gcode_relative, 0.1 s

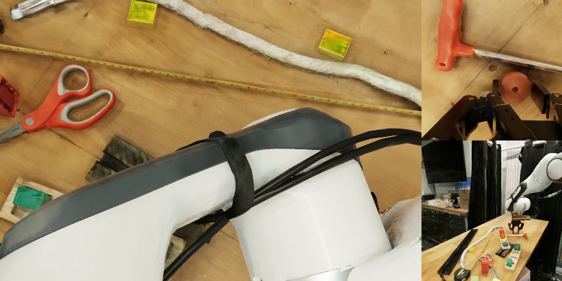R 593 -238 17, 0 0 -100, 63 77 0, 35. Camera 461 -134 677, 20 17 -96, 64 -76 0

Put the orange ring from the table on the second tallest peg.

G91 G1 X0.4 Y2.7 Z15.0 A0.0 B0.0 C0.0 S22.5
